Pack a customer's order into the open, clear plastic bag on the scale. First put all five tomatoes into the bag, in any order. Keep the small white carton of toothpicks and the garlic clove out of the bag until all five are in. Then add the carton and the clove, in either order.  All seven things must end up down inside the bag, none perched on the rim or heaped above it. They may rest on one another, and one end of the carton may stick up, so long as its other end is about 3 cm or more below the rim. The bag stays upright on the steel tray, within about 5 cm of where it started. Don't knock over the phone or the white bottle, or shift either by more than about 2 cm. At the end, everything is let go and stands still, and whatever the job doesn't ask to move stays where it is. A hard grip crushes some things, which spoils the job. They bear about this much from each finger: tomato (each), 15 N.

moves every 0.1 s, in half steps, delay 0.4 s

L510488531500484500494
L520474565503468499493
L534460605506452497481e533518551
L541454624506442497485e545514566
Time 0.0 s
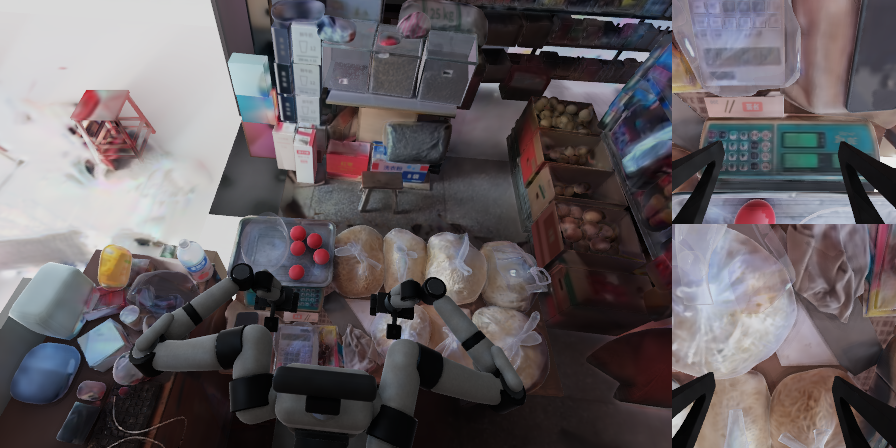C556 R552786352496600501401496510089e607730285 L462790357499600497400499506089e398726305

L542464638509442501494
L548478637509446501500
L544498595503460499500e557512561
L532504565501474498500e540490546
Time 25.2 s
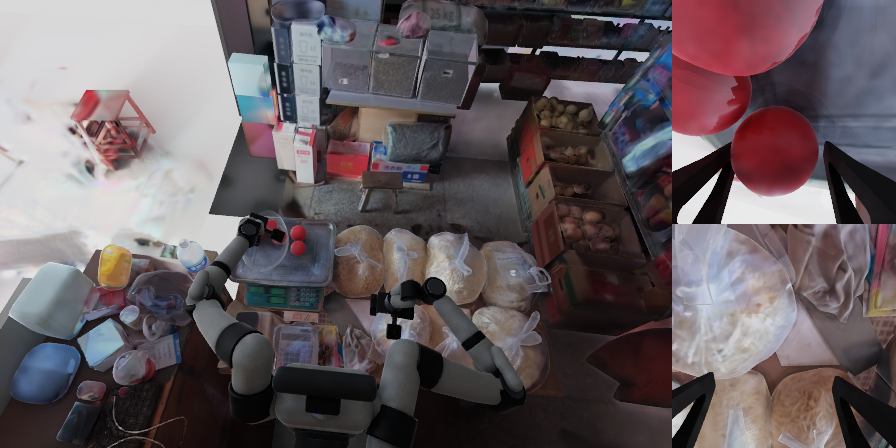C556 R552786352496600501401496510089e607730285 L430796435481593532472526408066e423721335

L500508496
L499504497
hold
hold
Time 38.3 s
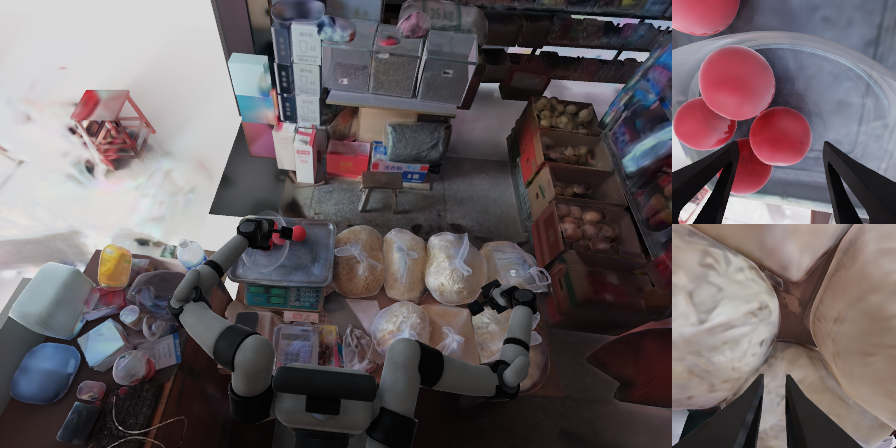C556 R651806371516597516453493588016e605731293 L444785422503599517492517402065e417713330

R484508519493444492500 L625524540512490495506
R491510516496448491500 L598540539509490496500e571558541
R494504515500462493500 L551550527504494498500e550552525
R504492509499476495500 L523558516
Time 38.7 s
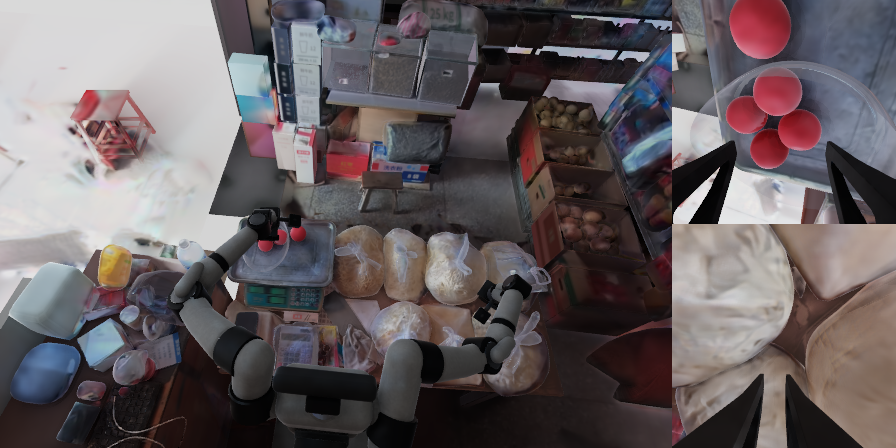C556 R650809373516597516421503561016e599729306 L456774425502597523503523403072e420710333

R508486509499490497500 L505534507
R504490509 L501506505
R501498505 L505494503
R502498504 L505494503
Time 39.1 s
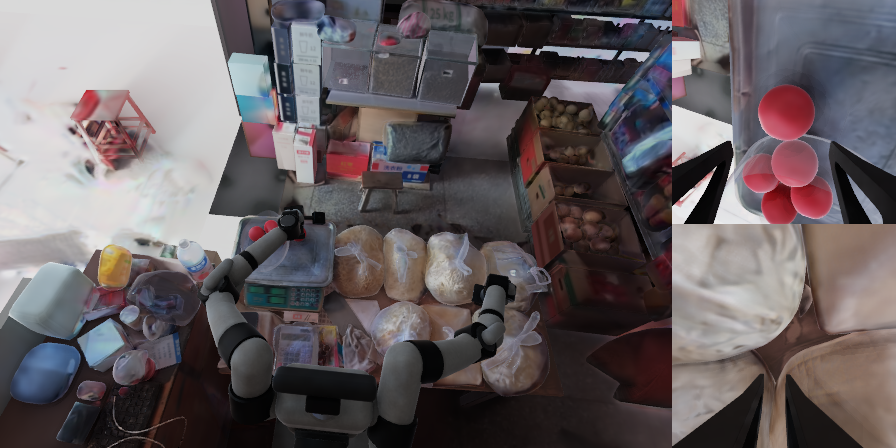C556 R647813374517597517406511532016e595725312 L472782432503596528509528404074e432718340

R499498506 L505494503
R498500503 L502494504
L502496504
L503496502
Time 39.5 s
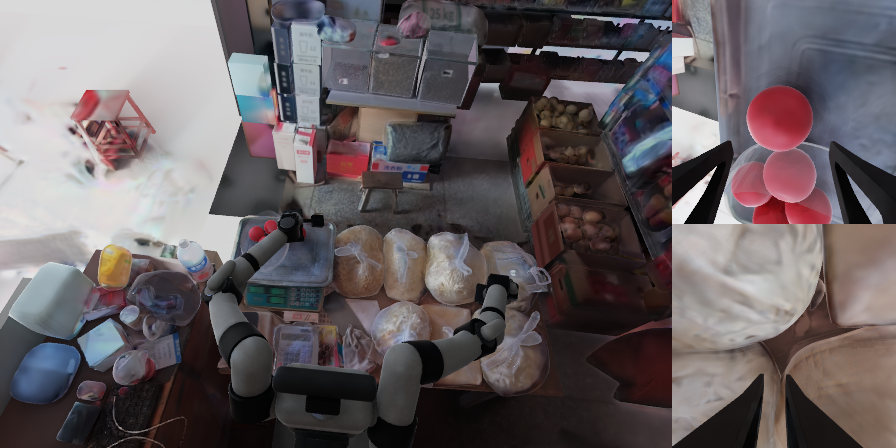C556 R649811374518597518405512530016e595723313 L471786432502596527510527404074e433721340

L502496501
hold
hold
hold
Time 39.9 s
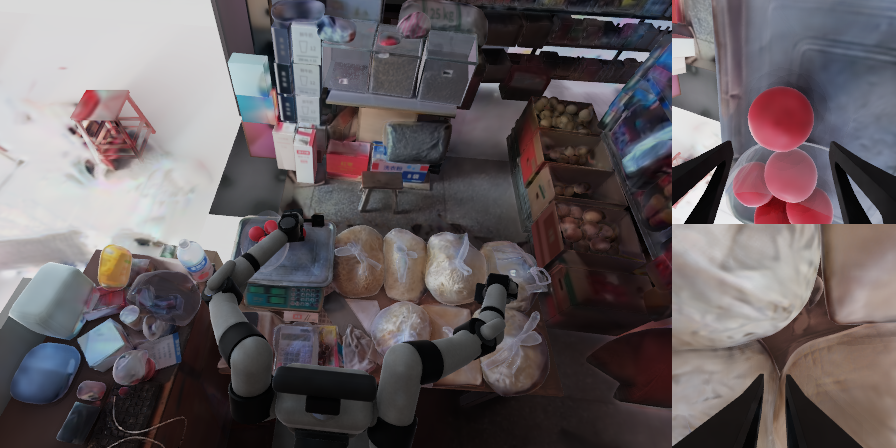C556 R648811375518597518405512530016e594723314 L471786432502596527510527404074e434721340

hold
R480508479495508501495 L499520506
R461518459490518501495 L499542513
R466520450488520500495 L504554514500498500495
R483518446488520497495 L506566506498498499495
R493528461491512495495 L507554504498500499495
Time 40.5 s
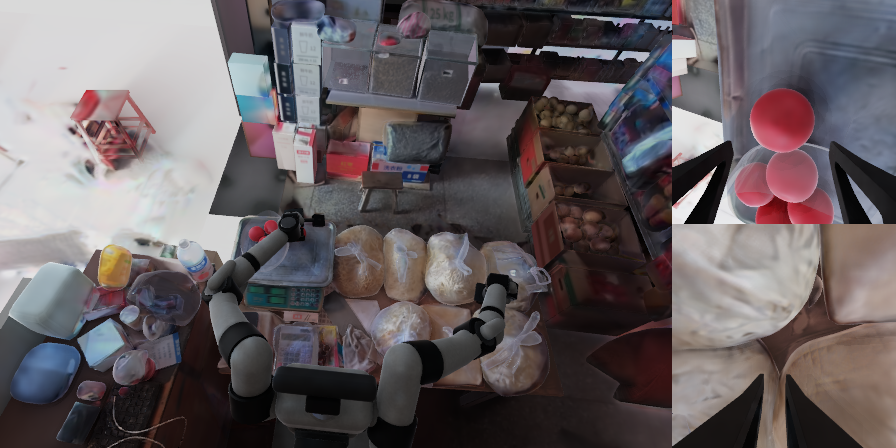C556 R646812374517597518405511531015e595722313 L472785433502596528509528404074e434721341

R494536478497504498495 L505538503
R500526488 L504520500498500499495
R502514489 L503510499498500499495
R498506496 L501506498498500499494
